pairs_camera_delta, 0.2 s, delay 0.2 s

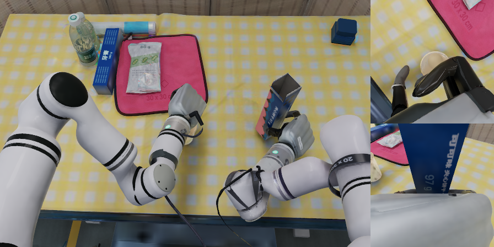R 239 -4 861, -44 -44 79, 85 -48 21, 43, tips -14 96 123, -25 131 136, -30 87 92, -42 91 72, -59 88 68. L -15 -12 841, -16 37 92, 53 -75 39, 86, tips 10 73 136, 23 147 140, 32 81 94, 39 80 74, 53 87 60. Camera 869, -3 -44 -90

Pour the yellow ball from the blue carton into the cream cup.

R: position x=+1 y=-9 z=-17 rotation rx=+0.3 ry=+0.2 rz=+0.0 grip=-1 | L: position x=-33 y=-20 z=-34 rotation rx=+0.3 ry=-0.1 rz=-0.3 grip=+6 thumb thumb_x=+0 thumb_y=+1 thumb_z=+0 index index_x=+0 index_y=-1 index_z=+0
